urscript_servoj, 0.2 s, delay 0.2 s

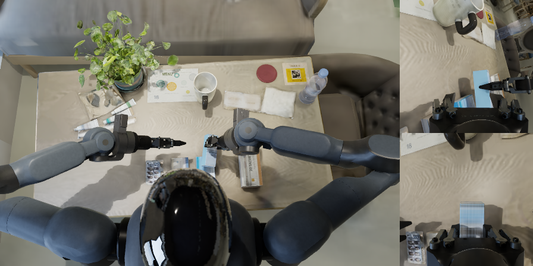R joints 13 35 -71 123 148 -10 52, 333 -63 84, 12 36 -92, -7 -93 -37, 38. L joints -12 -18 79 -118 -122 22 3, 334 53 125, 15 -80 -58, -22 -60 77, 64. Camera 6 -15 1267, 31 -1 -95, 0 -100 1
servoj([0.2341, 0.6056, -1.2381, 2.1493, 2.5871, -0.1826, 0.8995]) # right
rq_move(160) # right
servoj([-0.2180, -0.3091, 1.3826, -2.0641, -2.1216, 0.3861, 0.0582]) # left
rq_move(96) # left

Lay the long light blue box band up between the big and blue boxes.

servoj([0.2260, 0.7101, -1.2709, 2.1674, 2.6110, -0.2085, 1.2732]) # right
rq_move(168) # right
servoj([-0.3006, -0.1573, 1.3631, -1.9288, -1.9073, 0.6359, 0.2911]) # left
rq_move(1) # left
